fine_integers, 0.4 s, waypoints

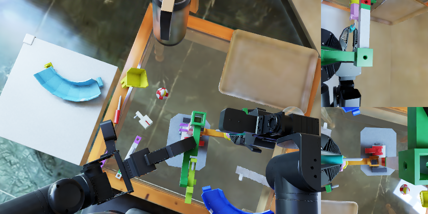R 336 -140 170, -4 27 -96, 99 17 1, 15. L 262 -28 251, 65 -76 -3, 1 -3 100, 18. Camera 172 16 1086, 18 6 -98, 31 -95 0
33557,-14010,17010,-18806,-22342,-2715,1475,26220,-2783,25094,15333,5497,5583,1802

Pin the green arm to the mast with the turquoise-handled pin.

33564,-13992,17092,-18757,-22415,-2725,0,26220,-2783,24494,15337,5501,5571,0
